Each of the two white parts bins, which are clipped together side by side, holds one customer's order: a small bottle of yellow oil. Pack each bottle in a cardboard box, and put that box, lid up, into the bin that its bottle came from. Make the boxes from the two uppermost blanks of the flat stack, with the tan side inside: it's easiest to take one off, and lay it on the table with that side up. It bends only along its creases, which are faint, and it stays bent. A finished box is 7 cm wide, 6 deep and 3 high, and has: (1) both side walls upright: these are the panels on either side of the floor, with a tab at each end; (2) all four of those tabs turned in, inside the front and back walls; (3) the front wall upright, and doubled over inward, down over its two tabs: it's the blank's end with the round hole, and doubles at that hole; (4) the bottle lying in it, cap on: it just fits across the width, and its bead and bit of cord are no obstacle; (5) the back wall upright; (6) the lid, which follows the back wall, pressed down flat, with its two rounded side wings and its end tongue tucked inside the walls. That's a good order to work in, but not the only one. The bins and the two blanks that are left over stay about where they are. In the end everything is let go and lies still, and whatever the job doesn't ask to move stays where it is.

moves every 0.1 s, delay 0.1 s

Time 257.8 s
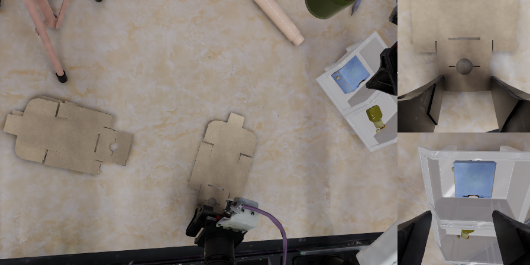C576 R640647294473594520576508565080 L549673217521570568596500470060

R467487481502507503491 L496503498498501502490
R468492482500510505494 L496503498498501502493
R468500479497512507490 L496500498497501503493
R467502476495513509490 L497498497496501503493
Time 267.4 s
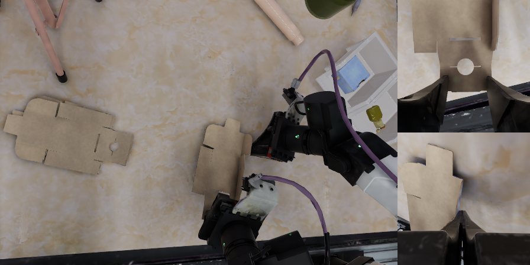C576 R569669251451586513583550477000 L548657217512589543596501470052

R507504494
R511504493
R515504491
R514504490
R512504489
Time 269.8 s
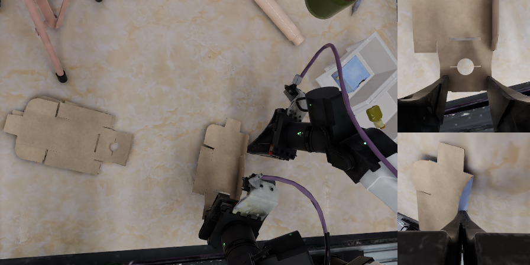C576 R568665252452587512583550476000 L548657217513589543596501470052

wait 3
R505502500
R509504501499501500500
R515507505499501499500
R520510507499501498500
R522511519497501493500
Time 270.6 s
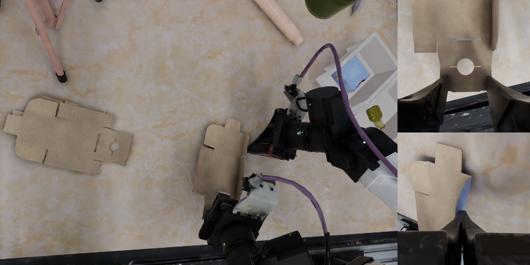C576 R569666252452587512583549475000 L548657217513589543596501470052

R520509530496500488500
R515506535497499486500
R515504531497498485500
R508504518495499481500
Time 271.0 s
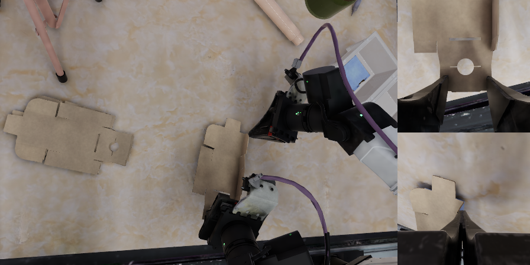C576 R571669262459591510587542473000 L548657217513589543596501470052

R498504512492499477500
R488505504493499479500
R482506495494500483500
R493505488494501488500
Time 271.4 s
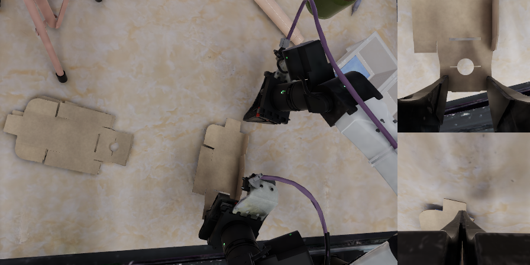C576 R567669270474596507593527474000 L548657217513589543596501470052

R498504491496503491500
R497503497498503494500
R495503499499503496500
R495506498499502497500
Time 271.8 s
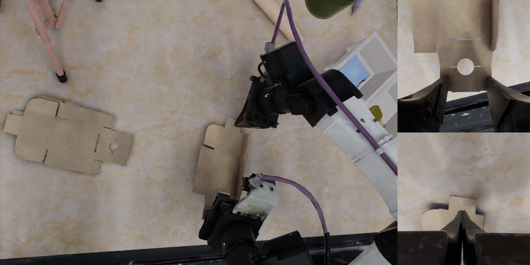C576 R563671267480598503594520473000 L548657217513589543596501470052

R498508497
R501508498
R503510500
R504512500
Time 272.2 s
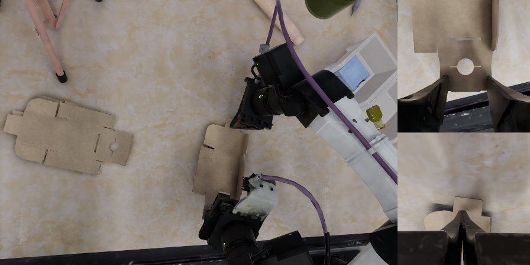C576 R561672266481598502594519473000 L548657217513589543596501470052

R504514499
R505514498
R505512498
R505510498
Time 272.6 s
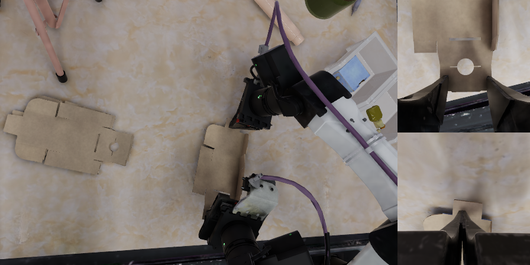C576 R561673266481598502594519472000 L548657217513589543596501470052

R505509498
R505509498
R505509497
R505507498
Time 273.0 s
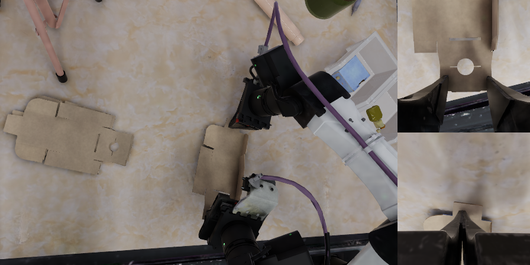C576 R561674266481598503594519472000 L548657217513589543596501470052

R504505499
R503504499
R503504499
R503504499
R503500499
R502497499
R501488500 L500506500495500502490
R500480501 L500511501490500503490
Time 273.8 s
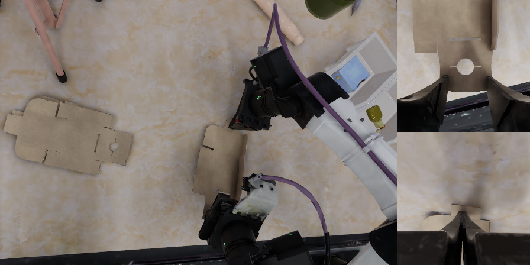C576 R561675266481598502594518472000 L548657217513589543596501470052

R504474506496500494540 L500520502483500506490
R507471510491499491540 L499525501477501508490
R509471512488499489540 L497528498474502509490
R516476503484499488538 L496527494473503509490
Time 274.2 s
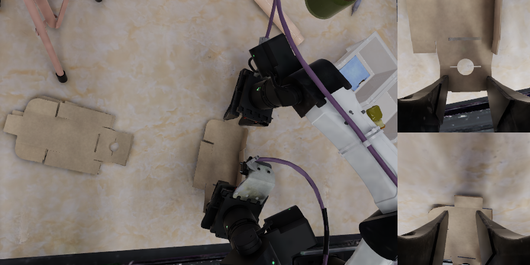C576 R560670271486599502595513471040 L550663220508595531596501473052

R518482489485498490534 L494521490476504507490
R519484483487498493520 L494515489479504506490
R518485481490499495500 L494508488484504504490
R512483490495499498500 L495504489489503503490
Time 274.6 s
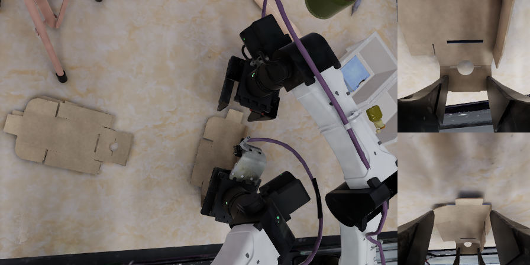C576 R562669272496599491596502471075 L550670221503599512596501473052

R508486496 L494501490492503503490
R507488498 L494500492494502502490
R505490499 L494500493495502502514
R502491501 L494501494496502502511
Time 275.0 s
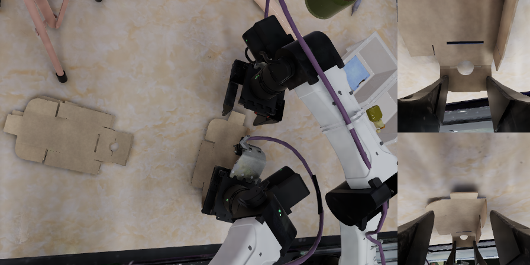C576 R564667270498599487596498472075 L551671220503600508596500471053

R499492501 L494501495496501502509
R498495500 L496501497497501502500
R498498499 L497501498
R498498500
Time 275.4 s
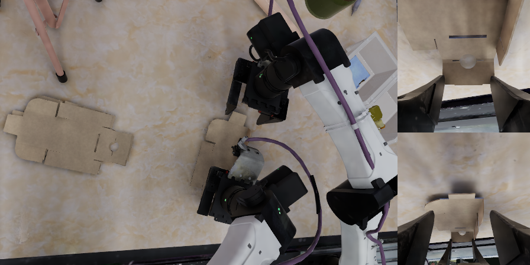C576 R565665270498599488596499472075 L549671219501600504595500470063

R498498500 L501496500502500499508
R498499500 L501493501504500499508
R498499500 L501483501508500497506
L501473501513499495500
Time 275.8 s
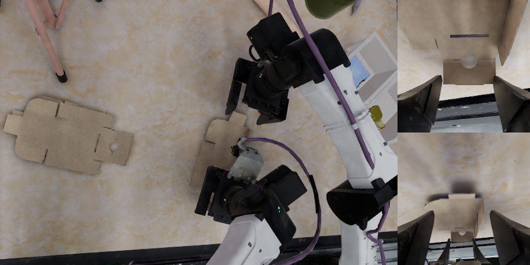C576 R565665270498599488596499472075 L549671218500600503595501470071

L500468502515499495500
L499468500515499495500
L497481500511498497500
L494493500507497500500
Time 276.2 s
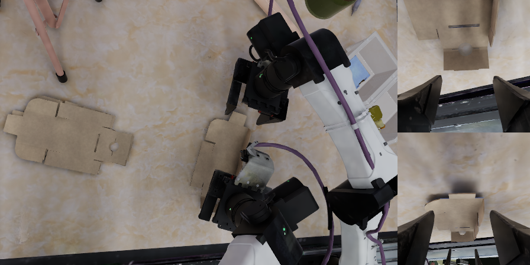C576 R565665270497599488596499472075 L550662219506599513595499468071

L488499504506496498494
L485499508507496493494
L476497515509495486483
L474492525512495478487
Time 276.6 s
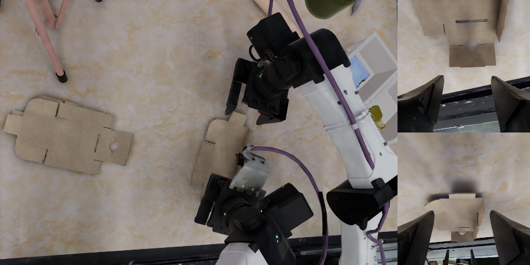C576 R565665270497599488596499472075 L546663218506599515595499469064

L474489531514495472478
L478489532515497470486
L485491532514499470480
L490493532514500470489
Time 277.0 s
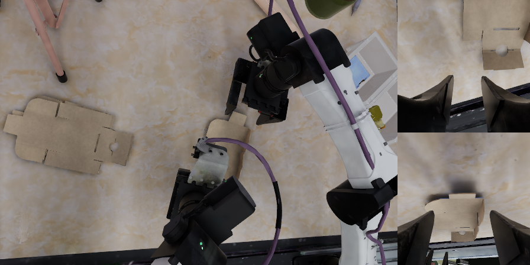C576 R565665270497599488596499472075 L532662225523594525596482477038

L500499535513500470482
L507503535512499470489
L515500528511501476492
L517498527511501477490
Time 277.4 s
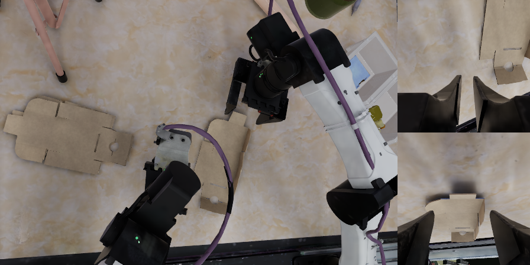C576 R565665271497599488596499472075 L526665233542584534591463481019

L517498525510501479491
L512502523509500480494
L508502520508499483500
L510497514507500486500
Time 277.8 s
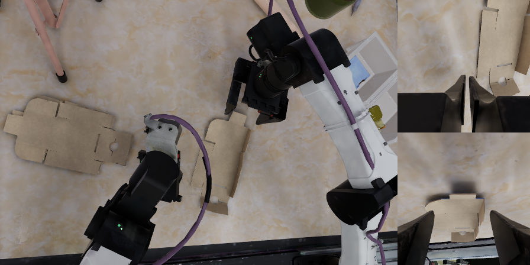C576 R565665270497599488596499472075 L528667240553575539584450481008

L511494512507500487493
L510495512506500488493
L507499511505499489500
L505500510504498489500
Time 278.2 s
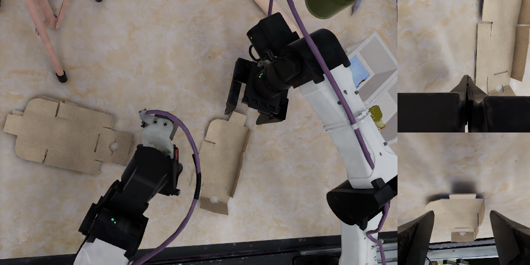C576 R565665270497599488596499472075 L529667243559569542580444478000

L505499510504498489500
L505497508504498489500
L506496506503499491500
L506495503503499493500
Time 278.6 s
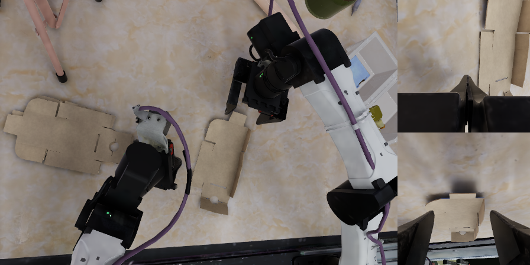C576 R565665270497599488596499472075 L529669246562565544577440479000

L505495501503500494500
L504495500502499495500
L504497499502499495500
L503497500502499496500
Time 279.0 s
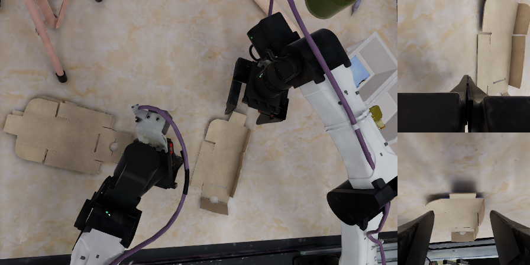C576 R565665270497599488596499472075 L529669246564563544576438479000

L503495502502500497500
L503495503502500498500
L502496502
L501498501
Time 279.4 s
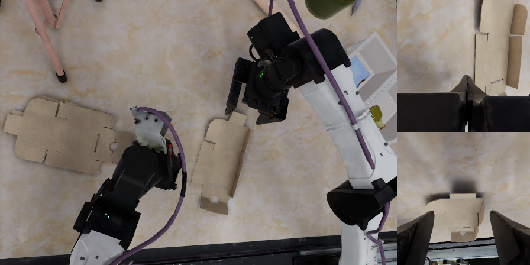C576 R565665270497599488596499472075 L530668246565560545574436479000

hold
hold
hold
R501504501500500500494
R501509502500500500494
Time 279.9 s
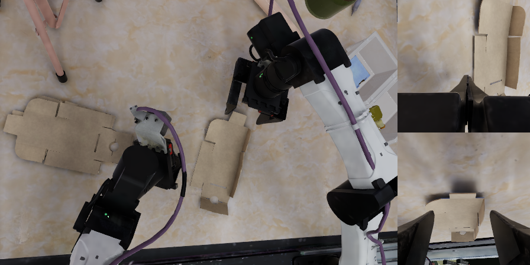C576 R565665270497599488596499472075 L530668246566560546574436479000

R502515503500500500485
R501516505501500501489
R501513506501500501492
R500510507
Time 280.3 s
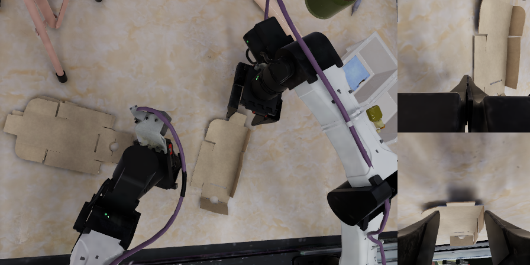C576 R565670269498599486596498472060 L530668246566560546574436479000

R500508507
R501510505
R502511504
R501509504
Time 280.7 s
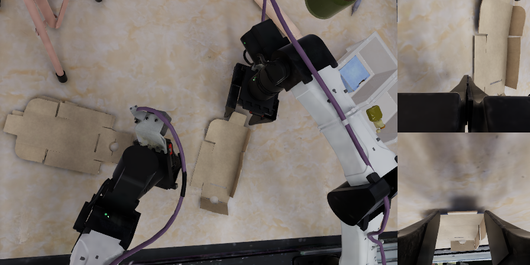C576 R565673270498599487596498472060 L530668246566560546574436479000

R501509505
R501506504
R501503504
R501501504
